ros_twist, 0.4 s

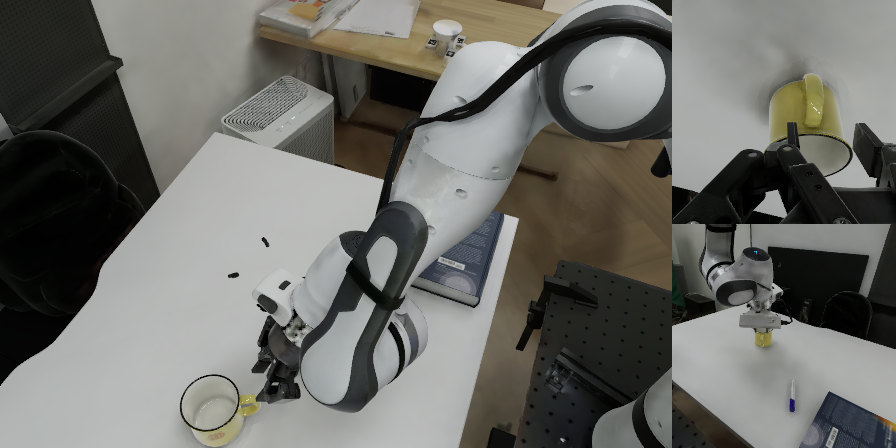R 558 106 123, 37 28 -88, -61 80 0, 46. Camera 297 411 962, 26 -60 -76, -92 -40 0

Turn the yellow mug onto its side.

twist: {linear: {x: 0.025, y: 0.016, z: -0.125}, angular: {x: 0.00, y: 0.00, z: 0.03}}
gripper: {position: 0.045}
